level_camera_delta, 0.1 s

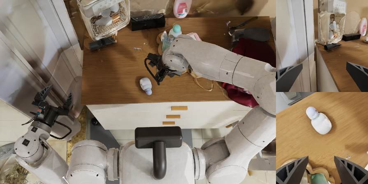R 97 967 405, -20 96 18, -86 -26 43, 47. L -304 966 306, 26 26 93, 97 -2 -26, 90. Camera 1083, 1 96 30, 100 -1 0

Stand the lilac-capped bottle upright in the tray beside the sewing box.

R491502482507482495501 L500500500
